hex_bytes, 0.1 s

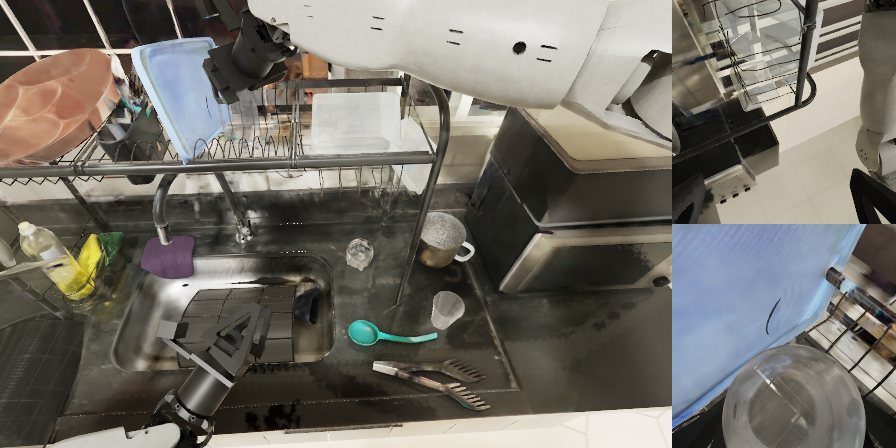R -172 274 550, -52 72 45, 66 1 75, 66. L -112 456 228, 55 -34 76, 3 -90 -43, 89. Base. Head 0 49. Camera 786, 0 75 66, 100 0 0

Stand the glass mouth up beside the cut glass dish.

88984B7557E783080E5F68078098027F580C802000800800800800800
